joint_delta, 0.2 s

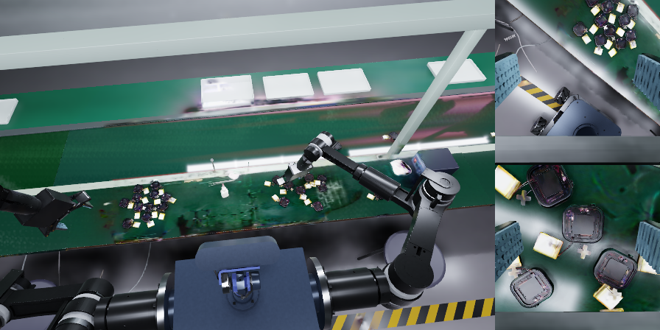R joints -8 52 -78 80 70 22, 543 -247 59, 25 9 -96, 32 -95 -1, 84. L joints -55 0 -108 77 -126 119, 300 494 403, 29 2 -96, 61 -78 17, 84. Camera -119 -17 1246, 54 -3 -84, -10 -99 -3

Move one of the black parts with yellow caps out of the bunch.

R489512517488494518483
